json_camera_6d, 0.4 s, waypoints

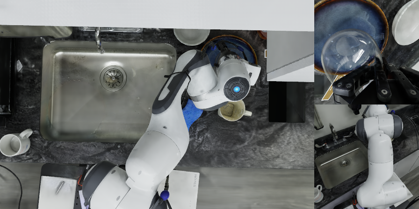R 245 -189 1251, 9 -43 90, -50 -80 -33, 8. Camera 1509, 0 -4 -100
{"arm": {"position": [0.245, -0.189, 1.251], "rotation": [-0.862, 0.418, 0.289, -0.499, -0.801, -0.331], "gripper": 0.008}}

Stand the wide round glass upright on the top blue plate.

{"arm": {"position": [0.242, -0.194, 1.262], "rotation": [-0.853, 0.439, 0.282, -0.517, -0.787, -0.338], "gripper": 0.000}}
